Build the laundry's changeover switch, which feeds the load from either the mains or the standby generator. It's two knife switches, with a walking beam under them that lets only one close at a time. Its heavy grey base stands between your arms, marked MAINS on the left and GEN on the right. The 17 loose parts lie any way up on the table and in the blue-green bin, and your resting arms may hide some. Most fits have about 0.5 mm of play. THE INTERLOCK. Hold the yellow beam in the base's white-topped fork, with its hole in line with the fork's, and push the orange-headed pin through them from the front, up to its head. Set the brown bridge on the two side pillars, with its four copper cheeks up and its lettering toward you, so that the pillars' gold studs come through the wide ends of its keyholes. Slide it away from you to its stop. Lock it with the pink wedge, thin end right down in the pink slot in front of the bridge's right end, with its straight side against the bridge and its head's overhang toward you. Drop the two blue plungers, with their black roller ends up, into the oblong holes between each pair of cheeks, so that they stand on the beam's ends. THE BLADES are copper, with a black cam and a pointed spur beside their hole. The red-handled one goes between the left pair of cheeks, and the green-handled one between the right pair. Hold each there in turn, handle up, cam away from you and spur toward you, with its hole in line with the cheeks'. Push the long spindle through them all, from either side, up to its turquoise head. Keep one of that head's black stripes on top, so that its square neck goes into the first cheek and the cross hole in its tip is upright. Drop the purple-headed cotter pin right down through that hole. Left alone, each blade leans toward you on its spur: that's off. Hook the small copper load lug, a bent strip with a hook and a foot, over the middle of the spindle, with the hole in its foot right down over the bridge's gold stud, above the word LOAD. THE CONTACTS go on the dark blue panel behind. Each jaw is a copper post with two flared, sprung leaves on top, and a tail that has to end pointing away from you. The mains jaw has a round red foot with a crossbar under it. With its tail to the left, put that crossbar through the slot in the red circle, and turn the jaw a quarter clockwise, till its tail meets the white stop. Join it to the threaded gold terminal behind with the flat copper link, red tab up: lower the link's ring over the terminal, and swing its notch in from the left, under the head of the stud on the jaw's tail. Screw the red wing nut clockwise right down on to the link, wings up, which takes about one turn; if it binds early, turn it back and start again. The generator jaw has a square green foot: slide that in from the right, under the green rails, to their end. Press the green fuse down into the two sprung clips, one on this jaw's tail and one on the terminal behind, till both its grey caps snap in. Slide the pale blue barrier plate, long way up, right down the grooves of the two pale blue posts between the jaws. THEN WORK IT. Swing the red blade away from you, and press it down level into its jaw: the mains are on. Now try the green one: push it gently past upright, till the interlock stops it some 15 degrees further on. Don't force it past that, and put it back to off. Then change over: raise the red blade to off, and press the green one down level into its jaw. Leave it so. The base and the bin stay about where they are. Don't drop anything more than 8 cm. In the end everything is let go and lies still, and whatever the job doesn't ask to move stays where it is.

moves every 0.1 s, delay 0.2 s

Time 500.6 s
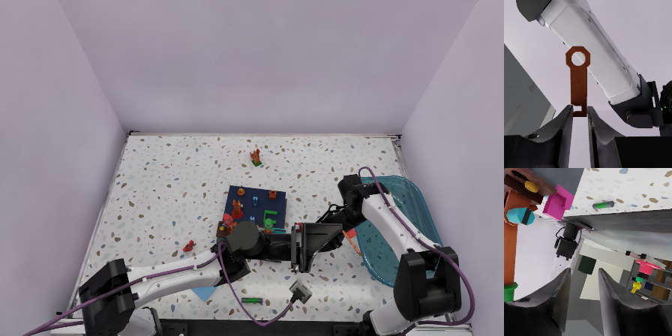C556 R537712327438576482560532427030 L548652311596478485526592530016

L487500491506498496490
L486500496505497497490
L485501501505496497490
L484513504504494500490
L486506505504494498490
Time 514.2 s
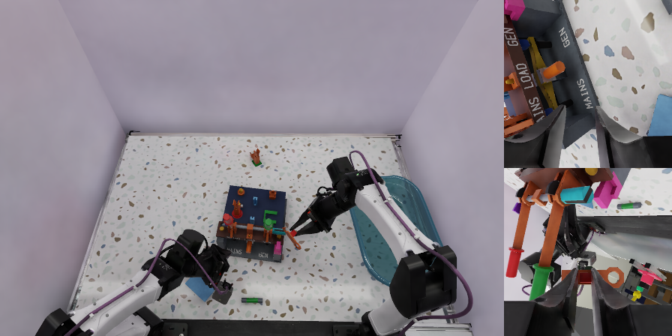C556 R528699337436577492561543434014 L481733325573566518459562433032

R496463512508500503490 L492496495486491500500
R497462510509500503490 L493496493487491500500
R497460509509500503490 L493496493486490500500
R497452511512500503490 L490497493485488499500
R497459510511500503490 L492496495487490499500
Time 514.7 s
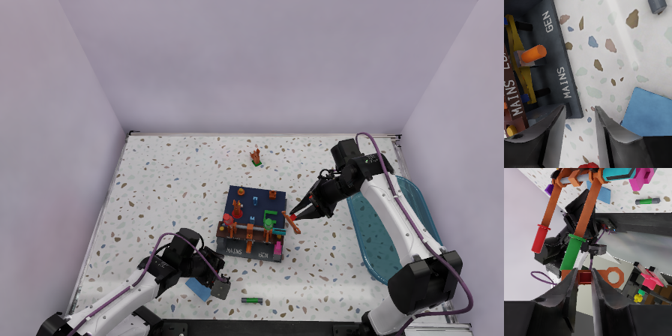C556 R527685341435576498560550438014 L476735323569571515467550420032

R497460510514498503490 L490495493486488499500
R496461512517497503490 L490494491484487499500
R496465513517497503490 L491493493486488499500
R495469514522494502490 L489493494484485499500
R494474514525492501490 L488494494483482499500
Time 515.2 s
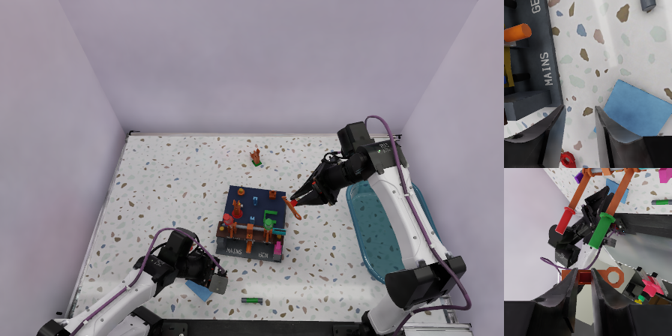C556 R526669346431572509558562447014 L471736321566574515478537410032

R490478518528489501490 L486493498483478498500
R487480520532488501490 L486491502484475497500
R484481523535486501490 L485490508487473496500
R483481525537486500490 L486489514490472496500
R482479526538486500490 L485488519492471496500
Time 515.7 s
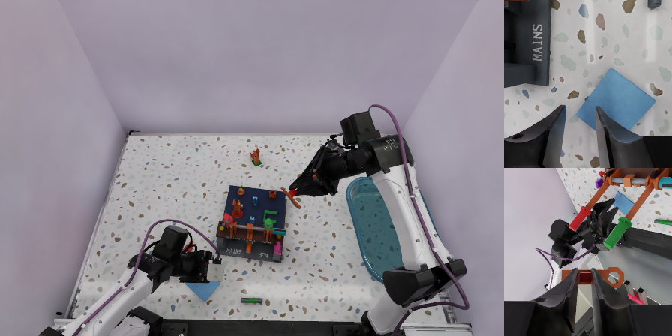C556 R524664349430569518562571467014 L465736321563576518502521402032

R482478528539487501490 L485487523494470496500
R481477528539487501490 L484486527497469495500
R481475529540488501490 L484485531499469494500
R480474528540488501490 L483483532500469494500
R479472528541488501490 L482483533501470493500
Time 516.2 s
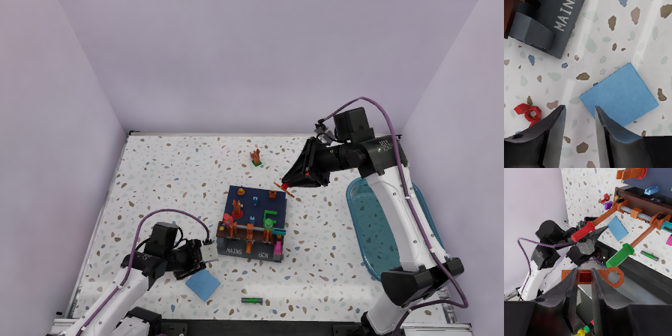C556 R519662354427563528565576500014 L459735326557576531535511407032

R480471527539489501490 L483483531501471493500
R482471525537490501490 L484483530502474493500
R484472522533492501490 L487483526503478494500
R486473520530494502490 L490484524504481495500
R487474518526495502490 L492484522504484496500
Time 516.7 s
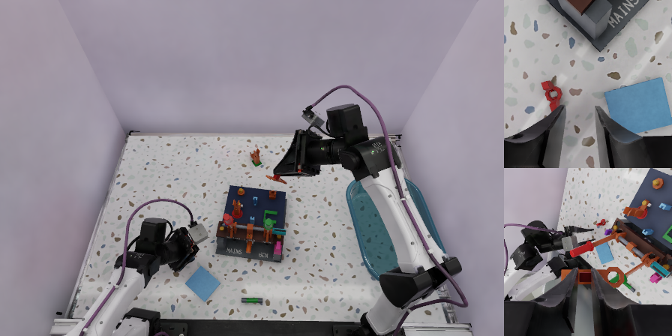C556 R514658360424554536564570532014 L453733333550573546563506422032

R488474517524496502490 L492485521504486496500
R489476515522496502490 L492485520505487496500
R489476514522496502490 L492485520505488496500
R488475514522497503490 L493486519505489497500
R489475513520497503490 L494487517505491498500
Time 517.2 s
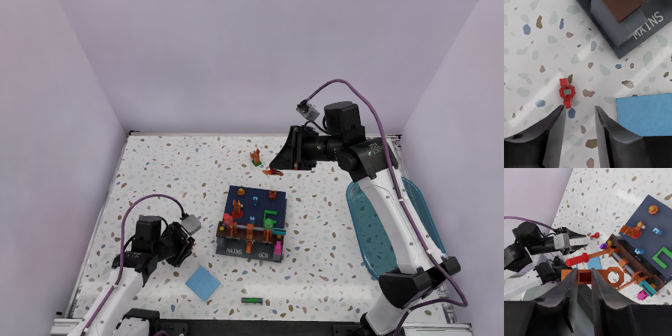C556 R512656362422549539563564545014 L450732337546571553573503432032

R491477511517498503490 L496488515504493498500
R493480509514499503490 L497489512504495499500
R494481509513499503490 L497490511504495499500
R494481509512499503490 L498490511503496500500
R494481508512499503490 L498491510503496500500
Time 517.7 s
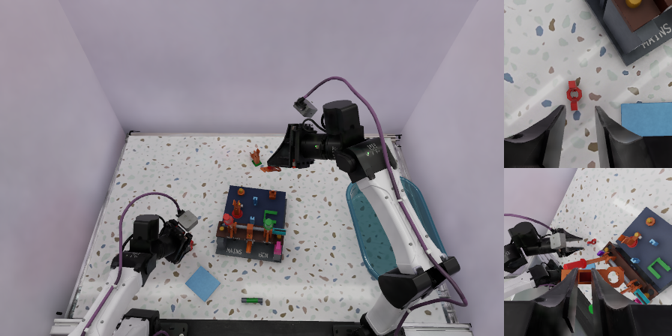C556 R511654364421546541562561550014 L449731338544570556577503436032

R494482507511500503490 L498491509503497500500
R495484506509500502490 L499492508503498500500
R497486504507500502490 L500494506
R500489503505500502490 L500497503
R501493502
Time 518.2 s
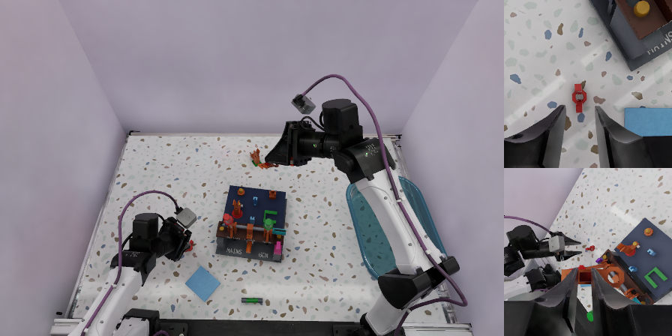C556 R509652365421542544561557555014 L449729341542568560579504439032

R501496500
R502498499
R502500498
R502500498
R502500498
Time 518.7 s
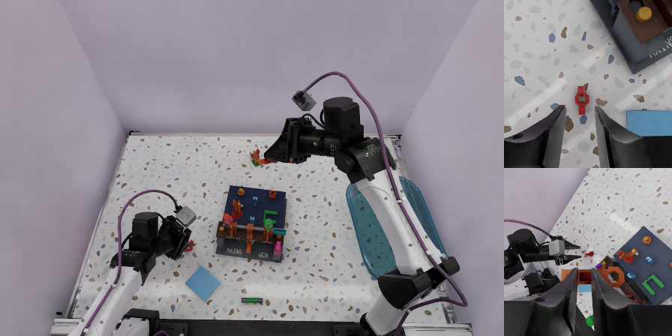C556 R509650366420539545560556557014 L448728341542568560579505439032

R502500498
R502500498
R501500498
R501500497
R501500497
R501500497
R500501498
R500502498
R499504499
R499504500
R495497504506498499490 L499509503499499499500
R490490507514496499490 L497518506499496498500
R486483510522495499490 L498528504497497498500
